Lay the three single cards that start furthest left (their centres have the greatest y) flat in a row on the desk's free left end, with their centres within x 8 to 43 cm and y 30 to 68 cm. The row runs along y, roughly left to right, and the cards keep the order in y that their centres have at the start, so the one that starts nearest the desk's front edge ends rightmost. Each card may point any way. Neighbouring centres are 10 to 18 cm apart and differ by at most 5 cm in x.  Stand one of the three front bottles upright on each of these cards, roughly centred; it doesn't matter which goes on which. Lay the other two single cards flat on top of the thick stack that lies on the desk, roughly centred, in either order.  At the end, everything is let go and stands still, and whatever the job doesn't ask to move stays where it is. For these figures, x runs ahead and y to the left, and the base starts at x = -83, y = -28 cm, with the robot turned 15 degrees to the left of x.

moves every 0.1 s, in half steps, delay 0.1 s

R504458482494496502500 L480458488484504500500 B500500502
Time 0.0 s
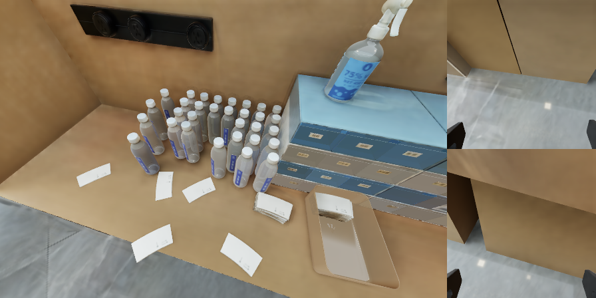C551 R552684198509552585599486498099e559661080 L416689194491557581599514501099e409661078

R512414466486492502500 L460418476468506500500
R522372462494490500500 L434362488478506504500
R532364464498492500500 L430350496482506504500
R522372460494492500500 L440360492480506504500
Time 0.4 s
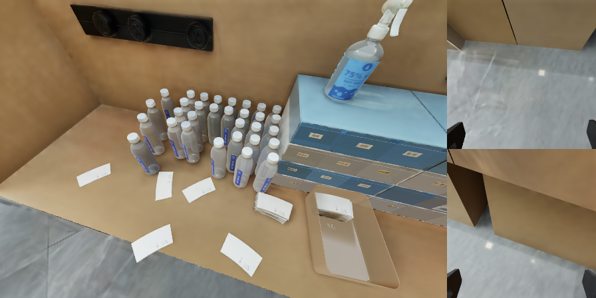C551 R553669190502564577599489507099e565660079 L408675187496579561599512492099e398657082

R518376460492490500500 L444370486476506504500
R520370464496490502500 L442372486474506502500
R524360472498492500500 L438372486476504502500e256274559
R520362470498492500495 L416380474468510522495
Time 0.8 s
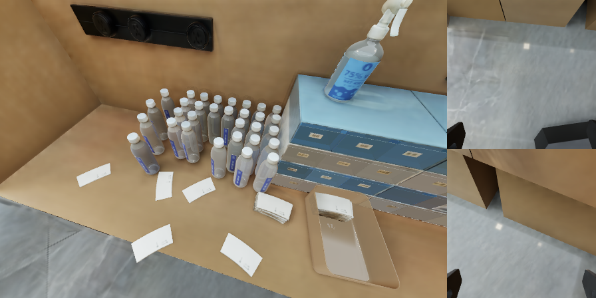C551 R556650179494574566598494516099e578652081 L400652182504591541599501487099e376635093

R518364470498492502495e640402542 L428384470466510518495
R520370466496494502500e708326533 L452388478468508506500
R530378456490486482500 L446394472466506508500e456278518
R516380456490486490500 L430390475468500508500
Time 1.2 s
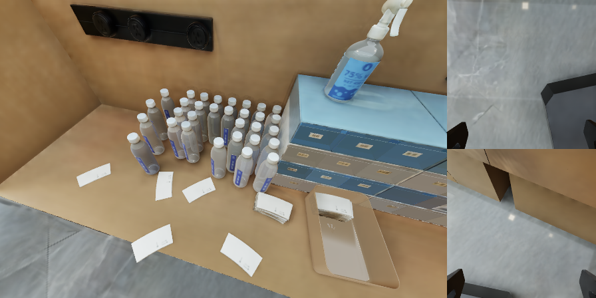C551 R561626172489580559598498520094e602629087 L391630175502599515598501478095e350587100

R498386458490486500500e592322515 L422390475466496506500e502296496
R506428476498492494500e552386502 L440432486478494506500e508368494
R514464496506500492500 L454464492490492504500e506430492
R486502498 L470490498498492502500
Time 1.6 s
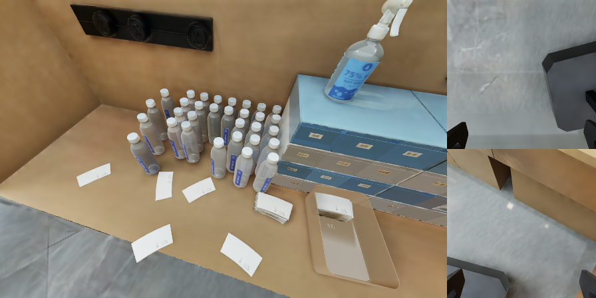C551 R563611166487582556597499525094e618603088 L383615173500600502598500478095e349561101

R490504498 L488510496
R494502498 L492508498
R494502498 L492506498
R494502498 L492506498
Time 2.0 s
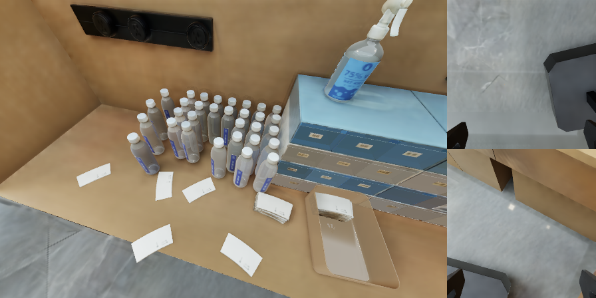C551 R562611166486582556597500525094e618604089 L382615172500600501598500479095e349559100

R494500498 L492504500
L494504500
hold
hold
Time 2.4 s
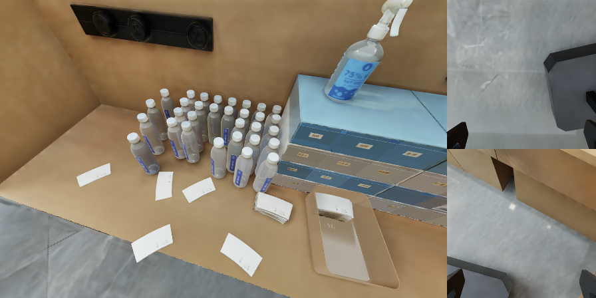C551 R561611166485582555597500526094e618604089 L381616172500600500598500480095e349559101

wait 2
B505502499
B510503497
B514505496
B518506495
B519507495
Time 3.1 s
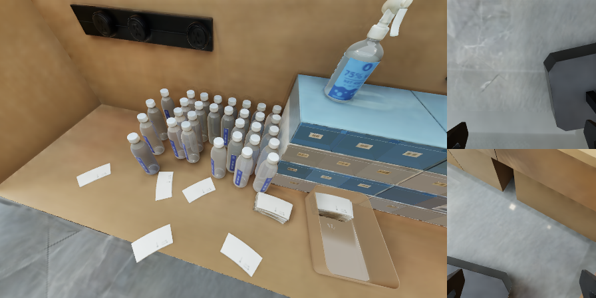C551 R561611168486582555597500525094e618604091 L381616175500600500598500480095e349559103

B519507495
B519507495
B519506494
B519506494
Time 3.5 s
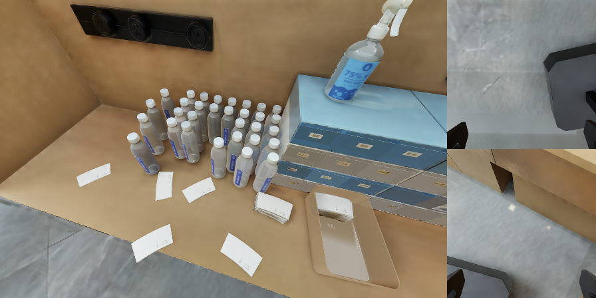C551 R561611172486582555597500524094e617604094 L381616181500600500598500479095e348559109

B519506494
B519507494
B519507495
B519507495
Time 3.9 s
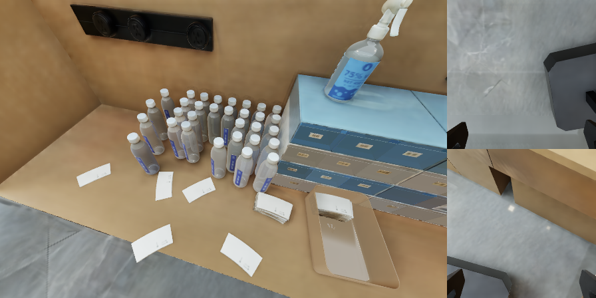C551 R561611176487582556597500523094e616604098 L381616187500600500597500478095e347559116

B519507495
B519507495
B519507494
B519507494
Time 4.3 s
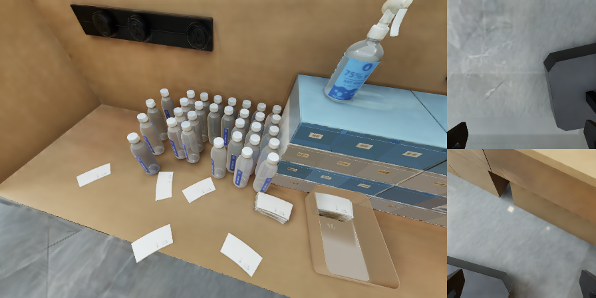C551 R561611180487582556597500522094e615604101 L381616193500600500597500477095e347559122

B519507495
B519506495
B519506495
B519506495
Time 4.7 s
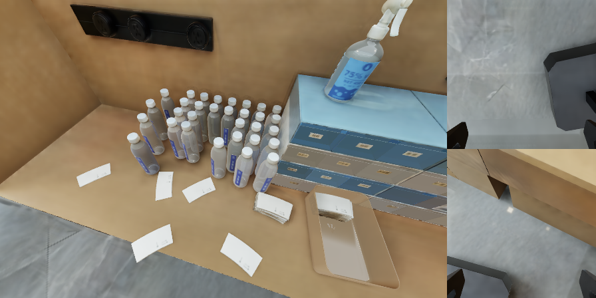C551 R561611184488582556598500521094e614604105 L381616199500600500597500476095e346559128

B519507494
B519507494
B519507494
B519507494
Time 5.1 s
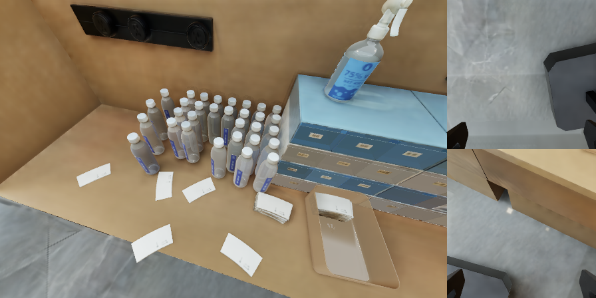C551 R561611188488582556598500520094e613604108 L381616205500600500597500475095e345559134

B519507495
B519507495
B519507495
B519507494
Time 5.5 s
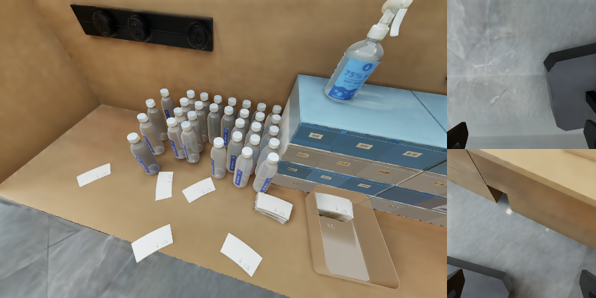C551 R561612192489582556598500519094e612604111 L381616210500600500596500474095e345559141

B519507494
B519507494
B519507494
B519507495
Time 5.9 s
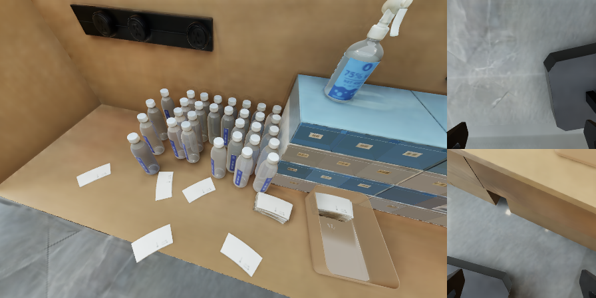C551 R561612196490582556598500518094e611604115 L382616216500600500596500472095e344559147

B519506495
B519506495
B519506495
B519507494
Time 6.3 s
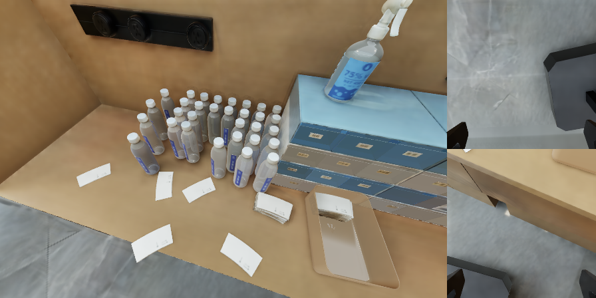C551 R561612200490582556599500517094e611604118 L382616222500600500596500472095e344559153

B519507494
B519507494
B519507494
B519507495
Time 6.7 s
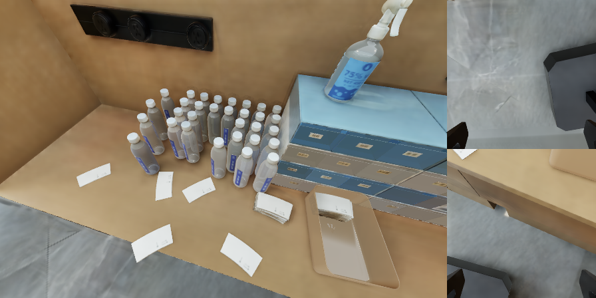C551 R561612204491582556599500516094e610604122 L383616228500600500596500470095e344559160

B519507495
B519507495
B519507495
B519507494
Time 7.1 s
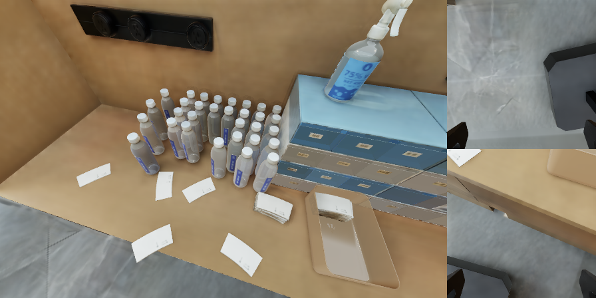C551 R562612208491582556599500515094e609604125 L383616234500600500595500469095e344559166

B519507494
B519507495
B519507495
B519507495
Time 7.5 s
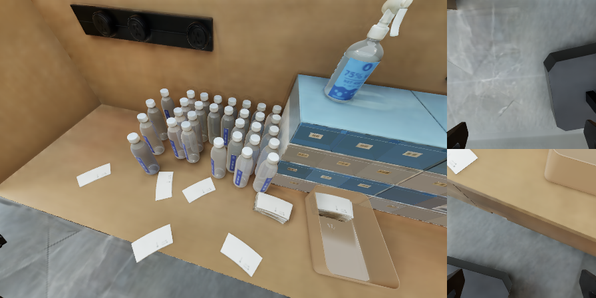C551 R562612212492582557599500514094e609604129 L384616240500600500595500468095e343559172

B519507494
B519507494
B519507494
B519506494
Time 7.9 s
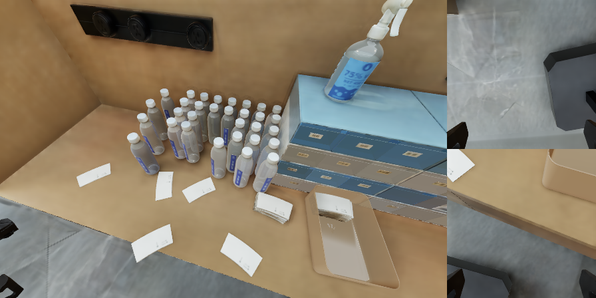C551 R562612216493582557599500513094e608604132 L384616246500600500595500467094e343559179

B519506495
B519507495
B519507495
B519507495
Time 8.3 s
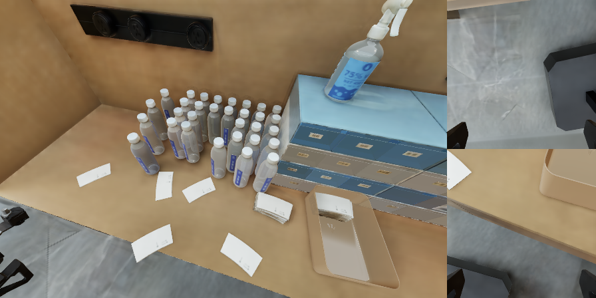C551 R563612220493582557599500512094e608604136 L385616252500600500594500466094e343559185

B519507494
B519507494
B519507494
B519507494
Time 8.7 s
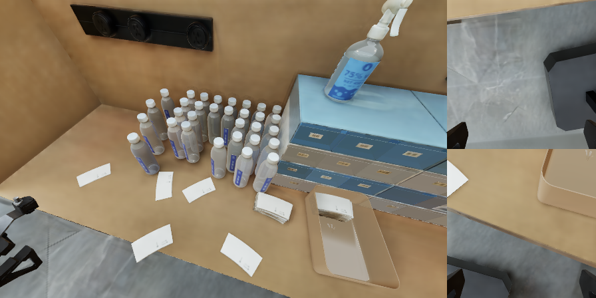C551 R563612224494582557599500511094e607604139 L386616258500600500594500465094e343559191

B519507495
B519507495
B519507495
B519507495
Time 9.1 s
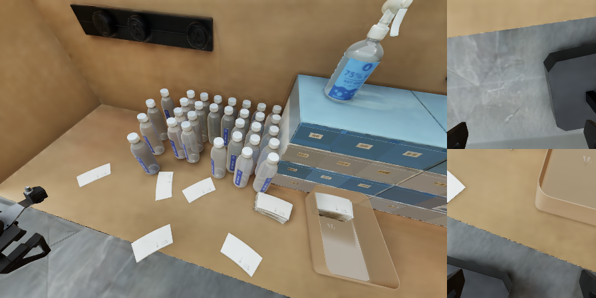C551 R563612228494582557600500510094e607604143 L387616264500600500593500464094e343559198

B519507494
B519507494
B519507494
B519507494
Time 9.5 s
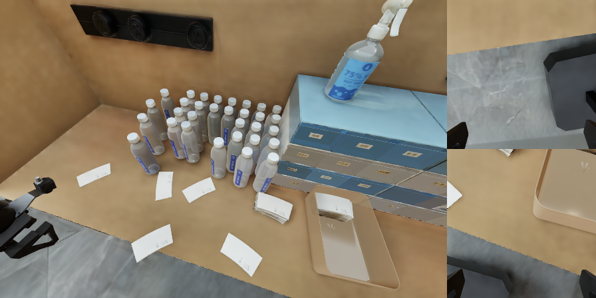C551 R564612232495582557600500509094e606604147 L387616270500600500593500463094e344559204

B519507495
B519507495
B519506495
B519506495
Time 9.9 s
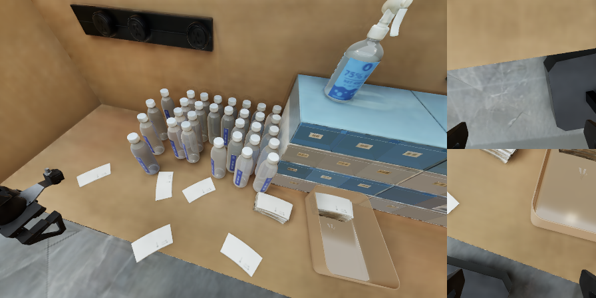C551 R564612236496582557600500508094e606604150 L388616275500600500593500462094e344559210

B519507494
B519507494
B519507494
B519507494
